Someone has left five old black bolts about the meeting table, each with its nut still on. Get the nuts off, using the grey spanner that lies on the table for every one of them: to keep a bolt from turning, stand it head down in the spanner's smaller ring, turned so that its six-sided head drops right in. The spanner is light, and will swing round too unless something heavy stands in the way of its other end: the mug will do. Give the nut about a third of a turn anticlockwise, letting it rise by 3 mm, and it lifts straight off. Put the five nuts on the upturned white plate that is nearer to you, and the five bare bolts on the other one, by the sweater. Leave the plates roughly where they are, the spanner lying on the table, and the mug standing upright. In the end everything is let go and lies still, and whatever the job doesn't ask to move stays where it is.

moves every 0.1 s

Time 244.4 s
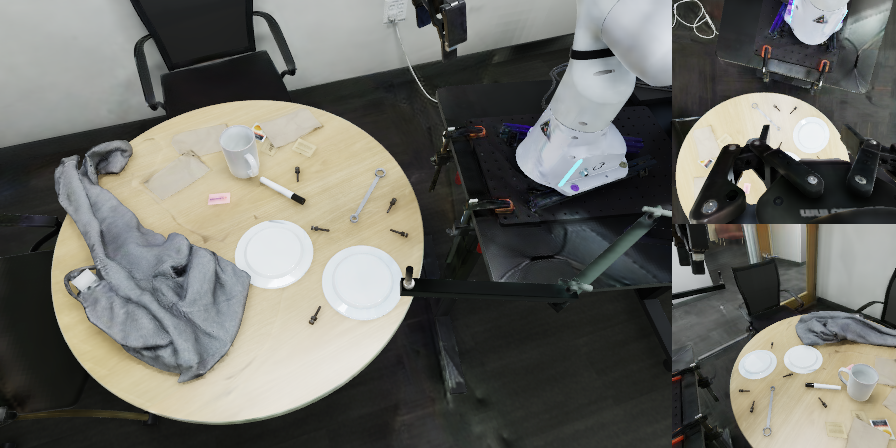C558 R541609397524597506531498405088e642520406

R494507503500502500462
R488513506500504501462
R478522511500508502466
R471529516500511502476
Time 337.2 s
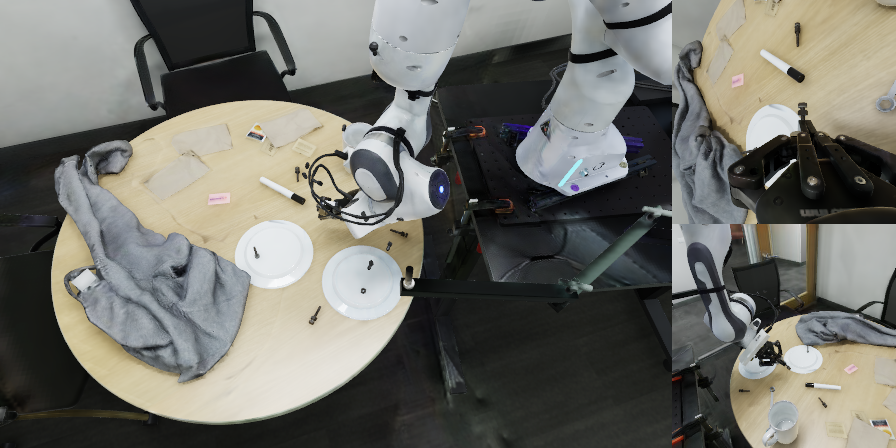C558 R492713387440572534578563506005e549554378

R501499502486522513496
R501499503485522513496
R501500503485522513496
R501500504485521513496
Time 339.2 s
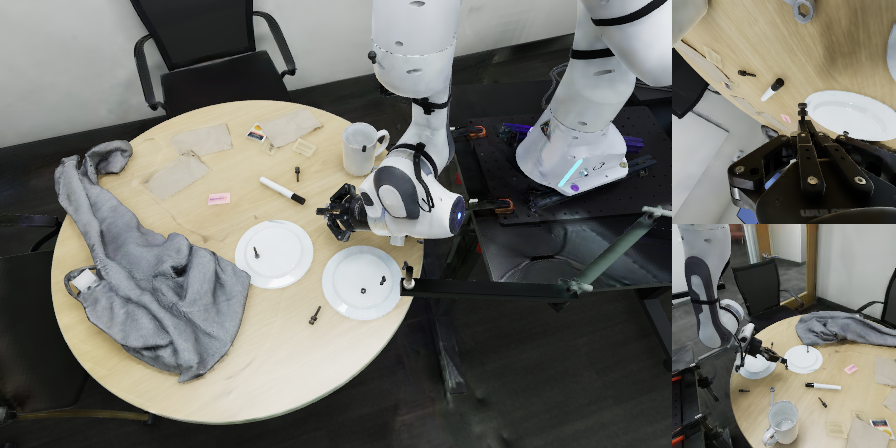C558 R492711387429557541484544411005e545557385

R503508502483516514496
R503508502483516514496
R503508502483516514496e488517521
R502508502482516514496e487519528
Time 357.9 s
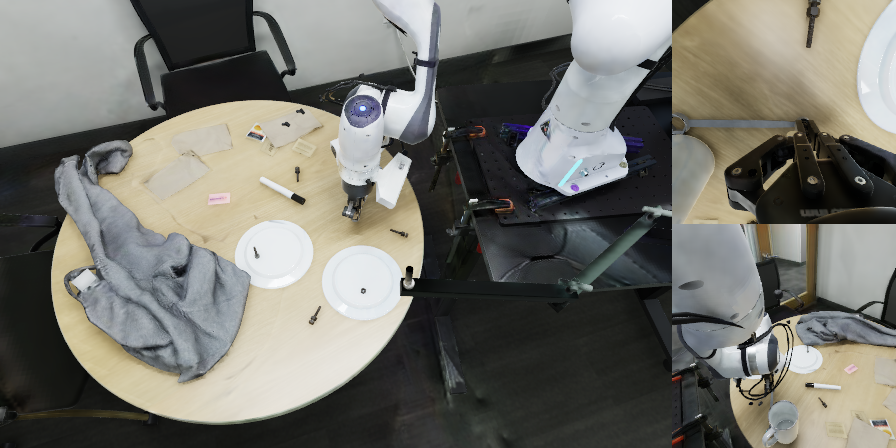C558 R513730396500600499464499407012e554573448

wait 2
R501499502
R501499502
R501499502
R503499507501492500490
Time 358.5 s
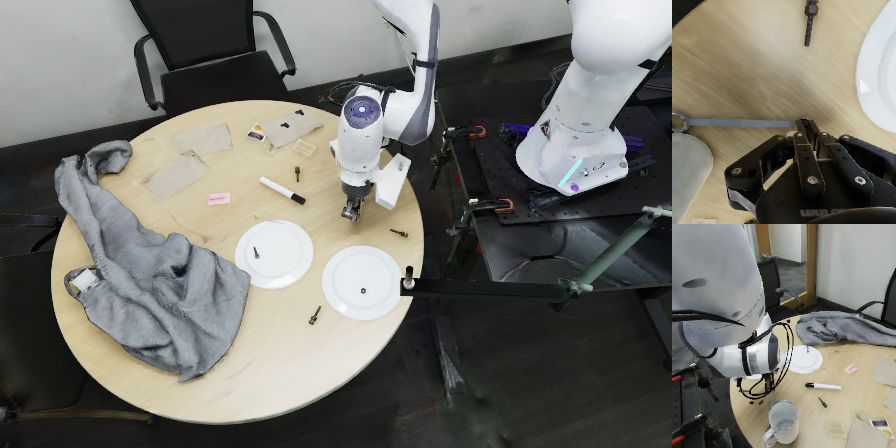C558 R513730396500600499464499407012e553573448

R504500512501484500490
R504500512501470500490
R504499510500459500490
R504499507500448499490
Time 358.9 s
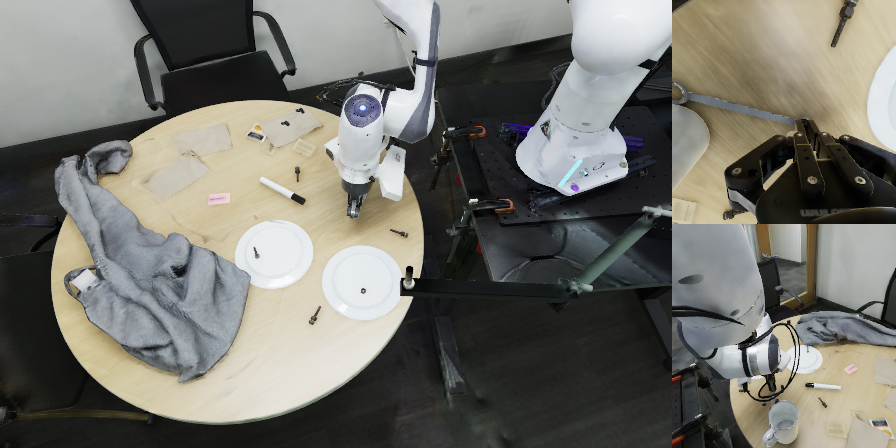C558 R513730398500600501492501400012e553572448

R504499504499441499490
R504499502499437499490
R503498501499436499490e493490484
R503498500499435499490e492490483
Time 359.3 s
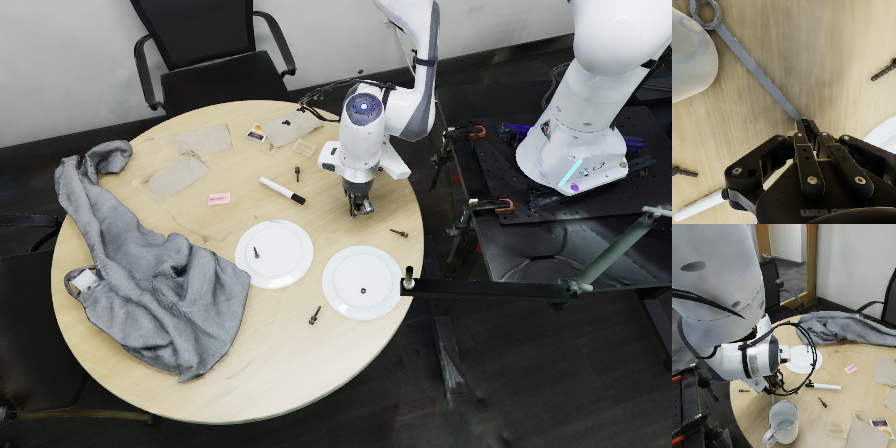C558 R513730399499600501551501414012e552571445

R503498500499435498490
R502498499499435498490
R502498499499435498490
R502498498498435499490
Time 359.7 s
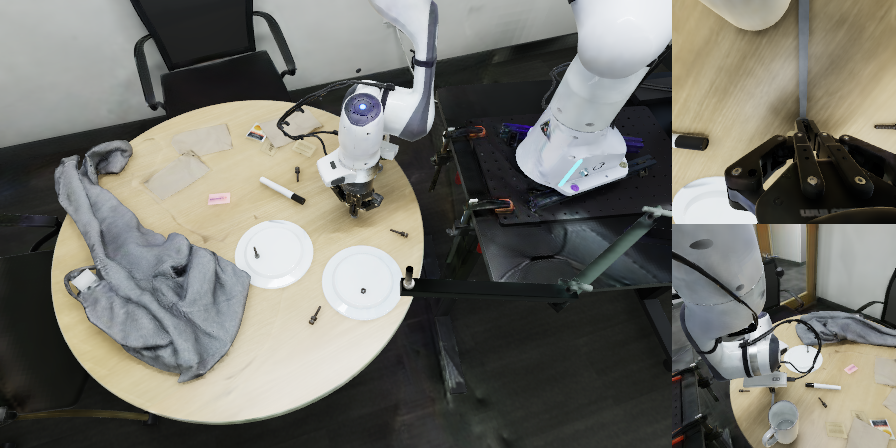C558 R513730400499600502593501464012e550569441

R503498498498435498490
R504499498498437498490
R504499498498439498490
R505499498498445498490e496495490
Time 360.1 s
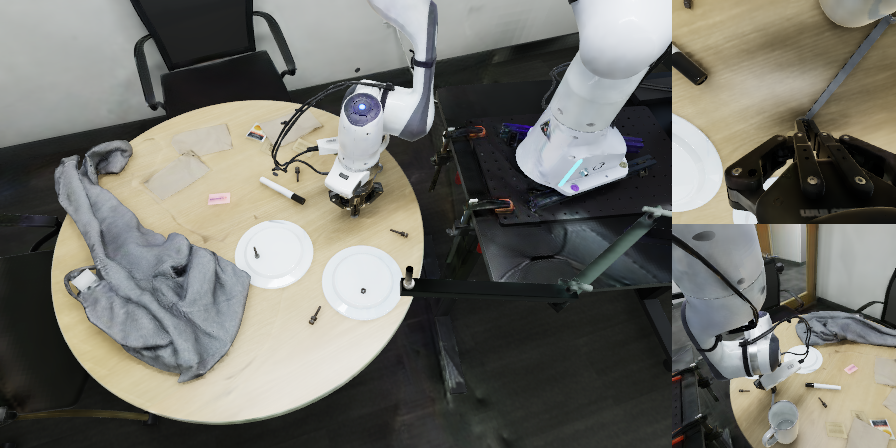C558 R513729400499600502596500527012e550568440

R504499498498451498490e497495490
R505499498498460498490
R505499498498467498490
R505497498497479498490
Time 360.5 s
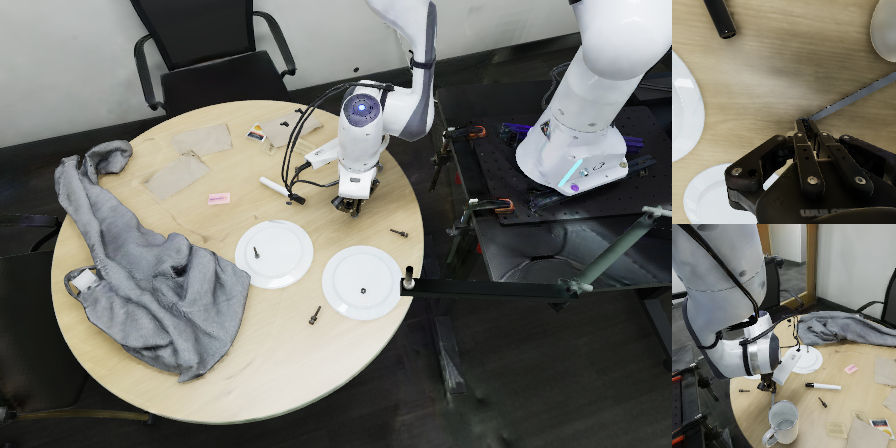C558 R513729399499600503578499562012e549567437

R506496498497488498490
R506493498497494499490
R507490498497497499490
R507486498497498499490
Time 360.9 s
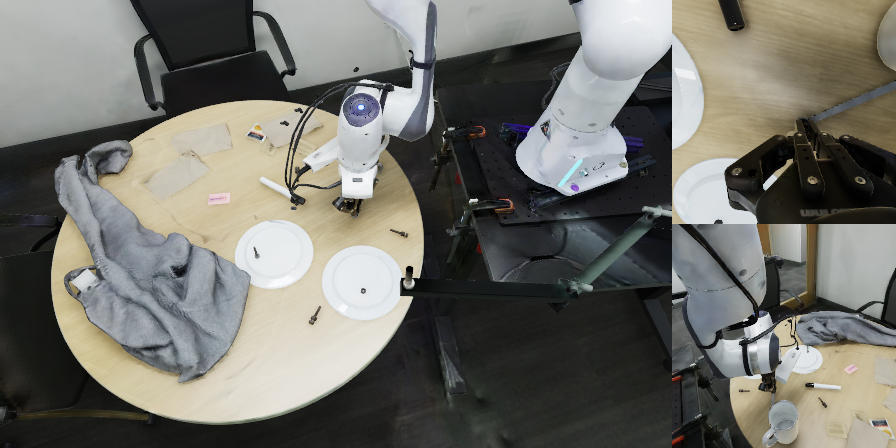C558 R513729400499600503574499567012e549567437

R508482498497499499490
R507478497497499499490
R507475497497499499490
R506473496496499499490
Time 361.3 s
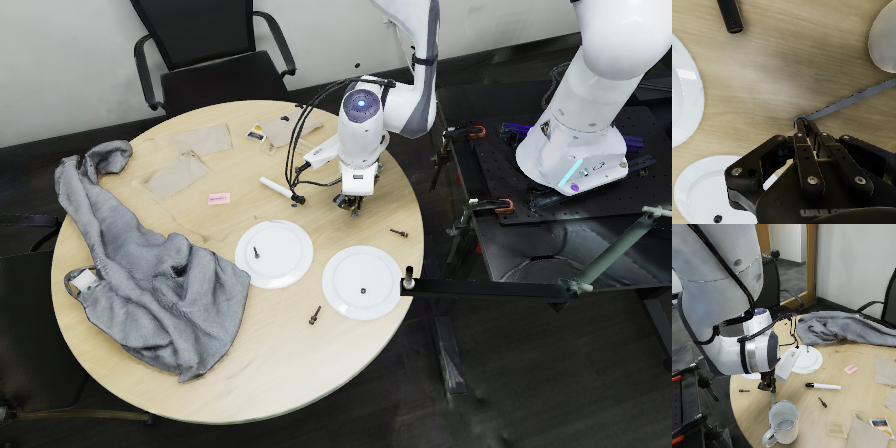C558 R513727400500600503574498567012e550564436

R506471495496499499490
R506466494496499500490
R506462495496499500490
R509466485496504500490
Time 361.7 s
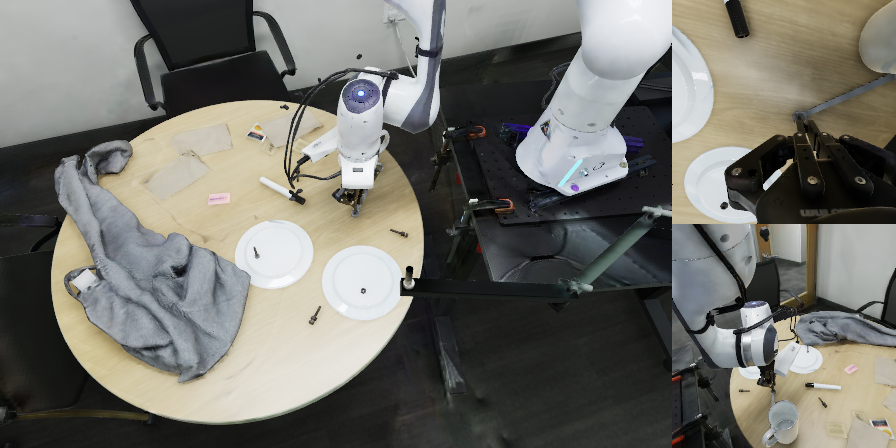C558 R513721400500600503574498567012e552559435

R511471475497510500490
R514479462497516500490
R516485452497521499490
R513489462498517499490
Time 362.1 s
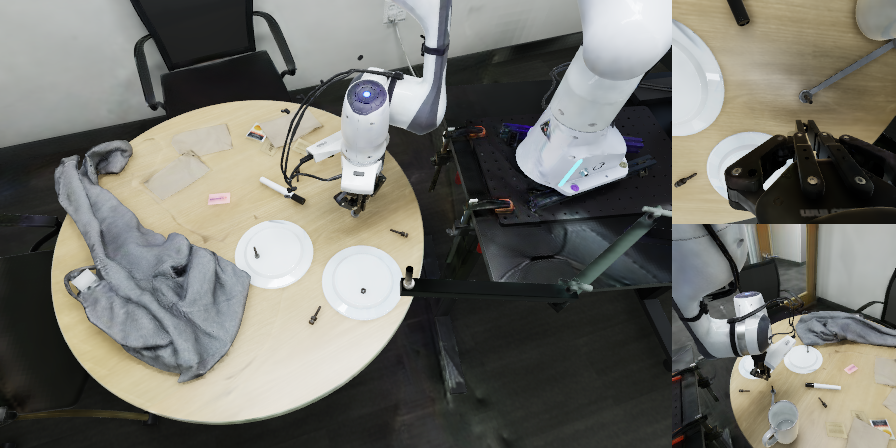C558 R515717391500600501583499555012e552555432

R512491461498518500490e495491475
R511492461499520500490e494492474
R510492470499516500490
R510492466499517500490
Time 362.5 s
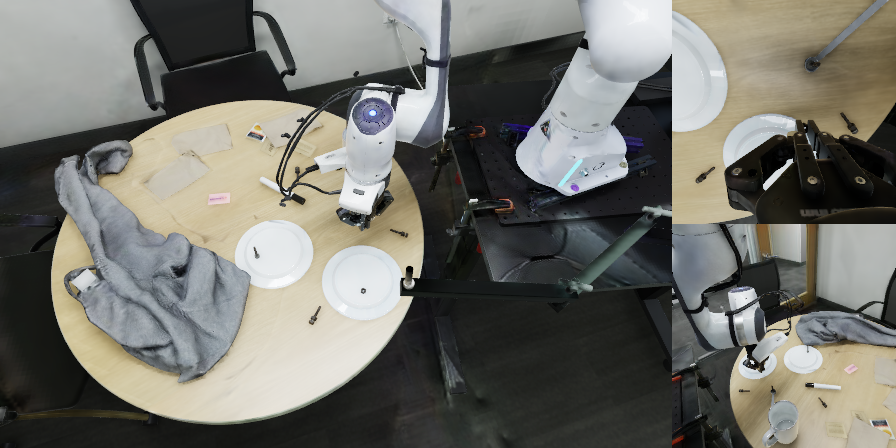C558 R517716380500600501592499540012e549555425

R511492464499520500490
R509492473499516500490
R510492467499517500490
R510492462499520500490
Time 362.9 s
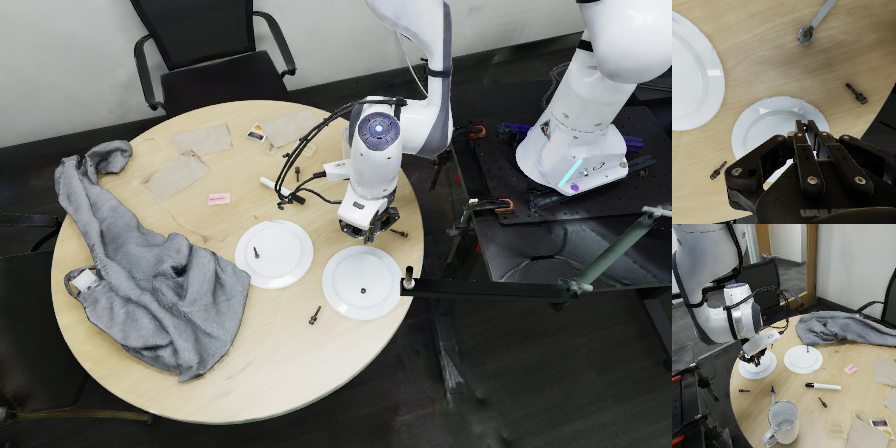C558 R519716370500600501597500523012e547555419

R509493471499516500490
R510494466500517500490
R510496463500520500490
R508496471500516500490
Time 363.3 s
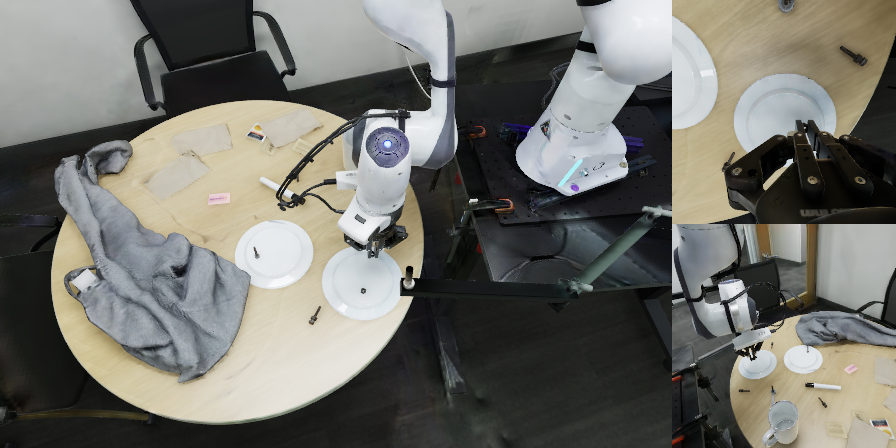C558 R522715360500600500600500505012e546555414

R506507473500514500490
R504516477500512499490
R502522479500511499490
R502523481499509499490e486523488
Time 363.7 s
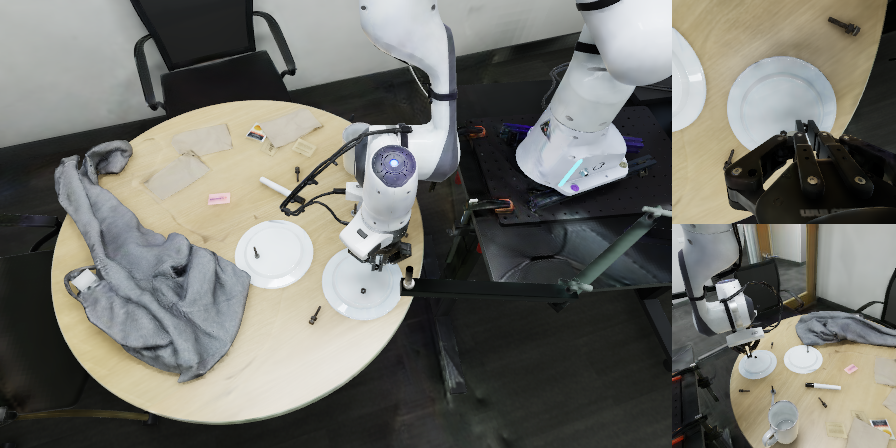C558 R524718354500600501600500492012e544558409

R501523487499506500490e487523490
R499521492499503500490
R498518495
R498516496
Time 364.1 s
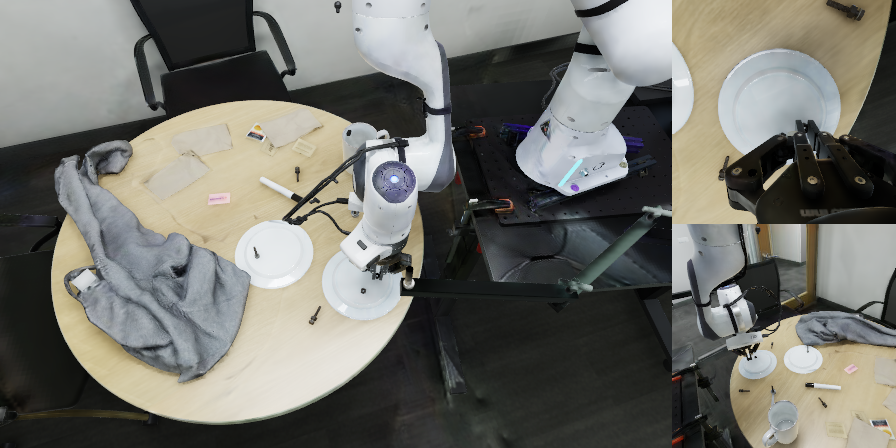C558 R524723352500600502599500489012e541563407

R498514496
R498512496
R499512495
R499511495
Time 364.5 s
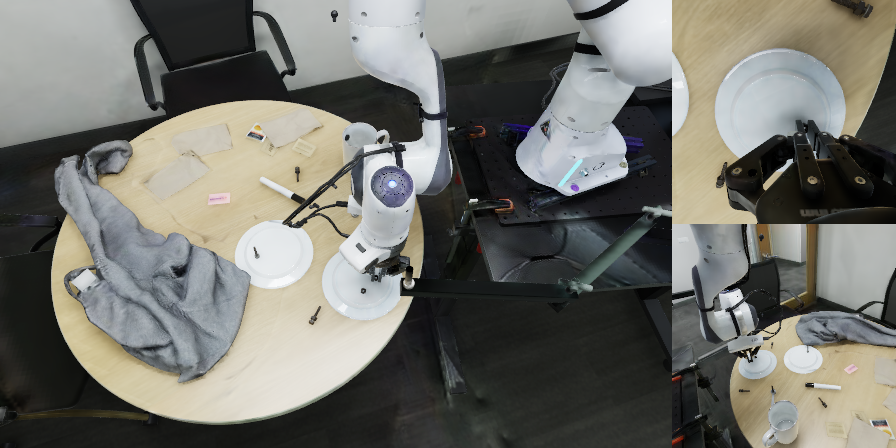C558 R524726352500600502599500489012e540566407

R499509495
R499506495
R499503495
R499502495
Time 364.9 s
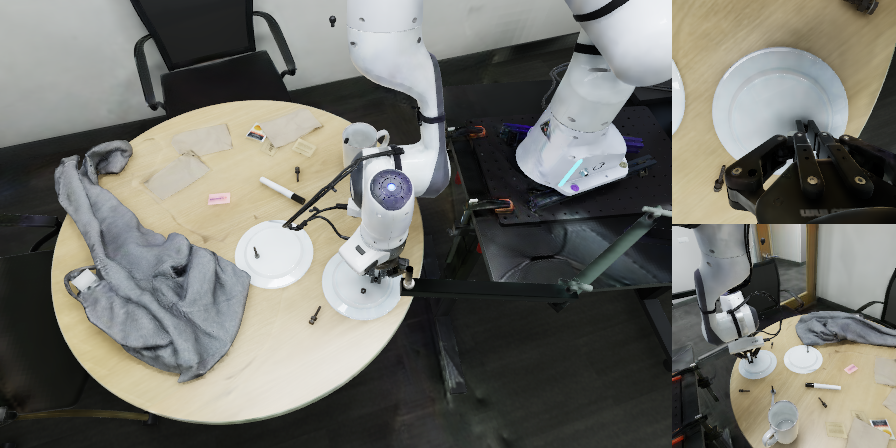C558 R524728352500600502599500489012e539567406

R500501496
R500501496
R501501496
R500500496
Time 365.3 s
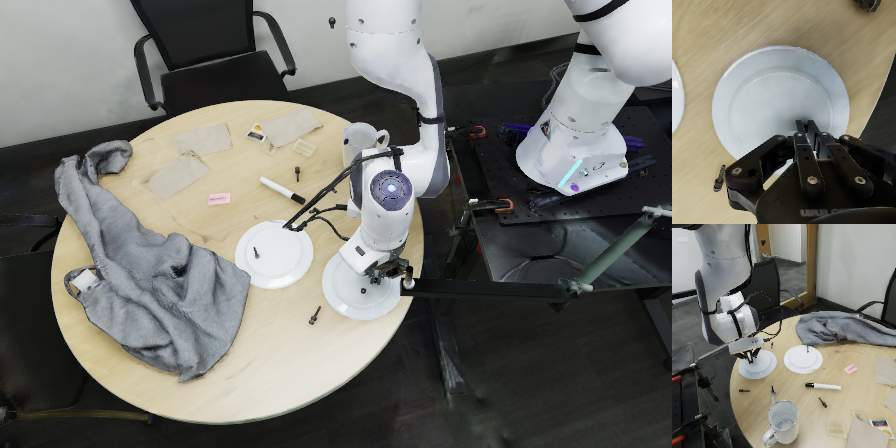C558 R524728352500600501599500489012e539568406

R500499497
hold
hold
hold
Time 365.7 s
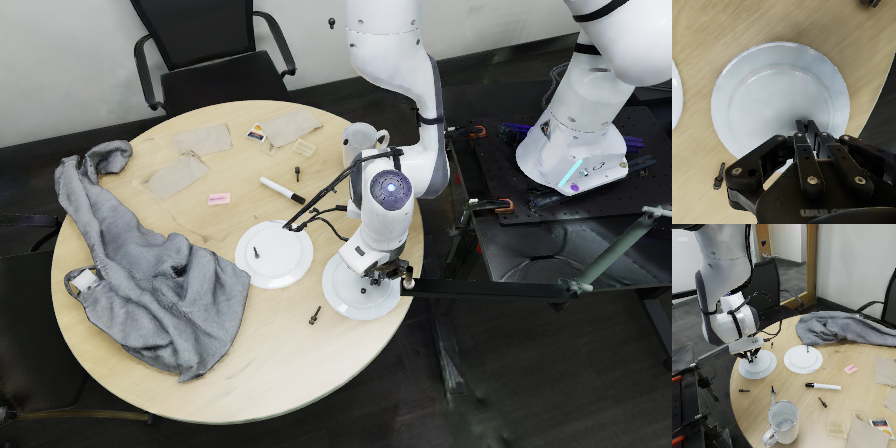C558 R524728351500600500599500489012e539568406

hold
hold
R500500501500500500514
R500500501500500500514
R500500501500500500513
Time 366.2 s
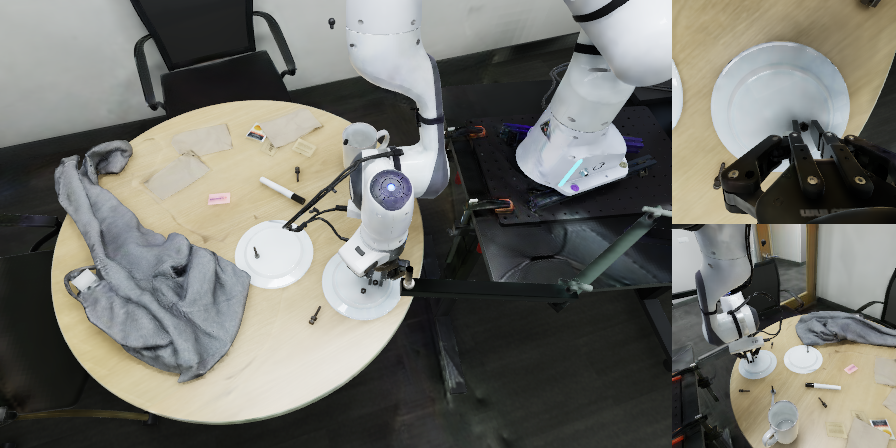C558 R524728351500600500599500489023e539568406

hold
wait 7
R501491500
R501482500
R498466513500500500515
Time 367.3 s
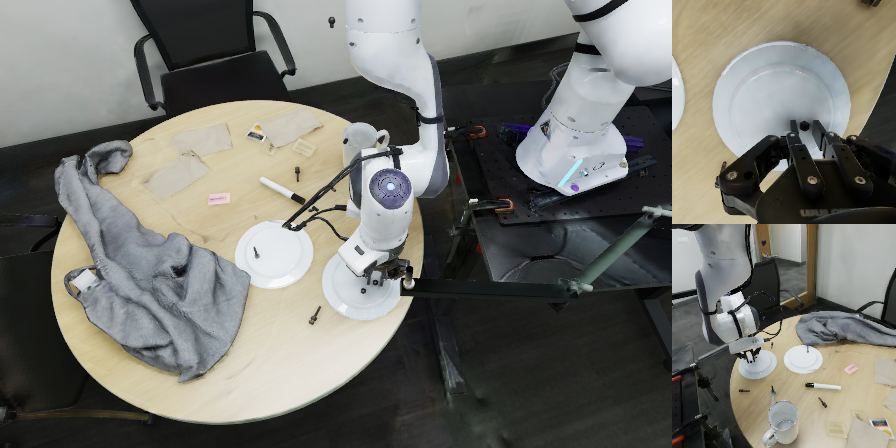C558 R523727351500600499599500488027e539567408

R496452527501500500515
R494455542501500499512
R495464552
R498476554
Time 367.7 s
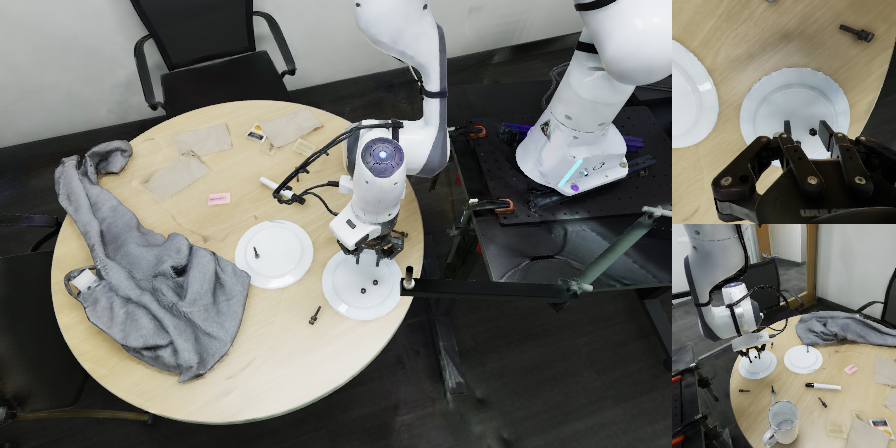C558 R518718361499600499599501488040e544559414

R500485553501500498500
R500490551
R498492549e513485514
R496493548501500499500e513486513
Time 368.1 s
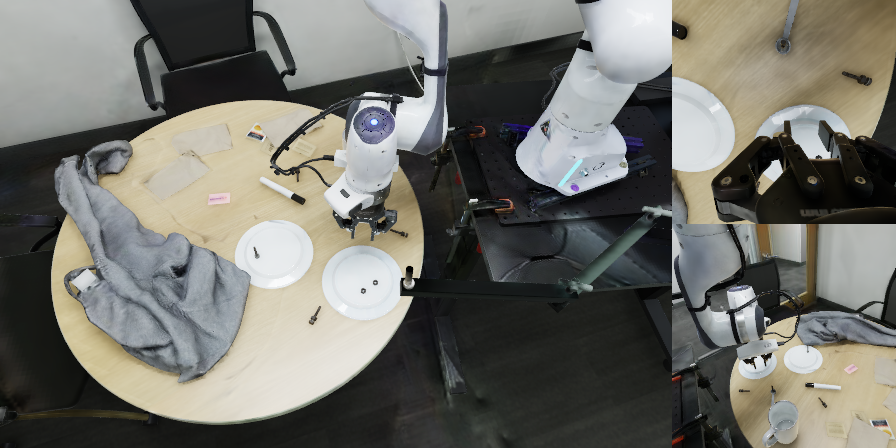C558 R516717376499600499599500487040e548556422

R495492548
R495492547
R498492533
R499498529501500499500
